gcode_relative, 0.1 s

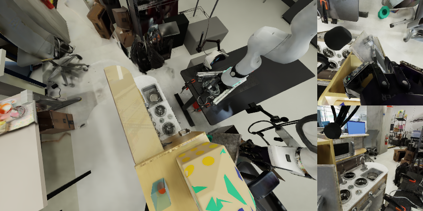R 402 448 470, 15 0 -99, -19 98 -3, 25. Camera 761 194 986, -9 -26 -96, -93 36 -1

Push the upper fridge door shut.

G91 G1 X4.1 Y-7.4 Z0.0 A0.1 B-0.6 C-0.4 S26.4
